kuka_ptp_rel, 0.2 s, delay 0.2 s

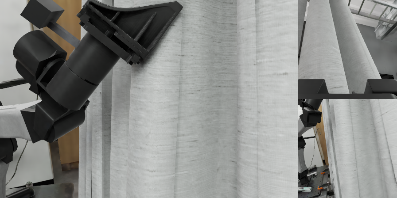R joints -39 107 123 41 -24 27, 423 -227 677, 65 0 76, -6 -100 5, 17. Camera 321 -607 708, 17 91 -38, 98 -18 0

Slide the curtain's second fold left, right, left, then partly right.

PTP_REL {A1 -0.50, A2 1.56, A3 2.00, A4 -0.42, A5 0.02, A6 0.39}
GRIP(0.0)
